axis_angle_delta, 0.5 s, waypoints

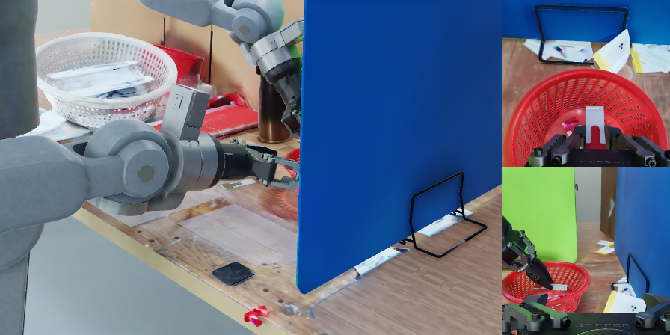R 417 -215 136, 95 14 -27, 14 -99 -1, 103. L 559 -110 66, 13 -58 -80, -98 -21 0, 21. Camera -112 -908 483, 50 78 -38, 84 -54 -1

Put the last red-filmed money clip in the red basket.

left position: 0.5 -0.4 -3.2; rotation: 0.78 -0.24 0.58 0.6; gripper: 3.4
